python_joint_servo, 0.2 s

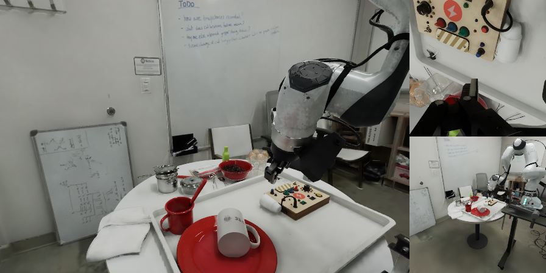R joints -32 30 38 -139 -108 139 89, 504 31 179, 44 -36 -82, -10 89 -44, 63. Camera 127 485 445, 85 -46 -26, -48 -87 -3
arm.servo_j([-0.556, 0.518, 0.670, -2.428, -1.892, 2.433, 1.559])
arm.gripper.move(0.063)

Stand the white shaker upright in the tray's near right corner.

arm.servo_j([-0.502, 0.685, 0.617, -2.317, -2.007, 2.357, 1.622])
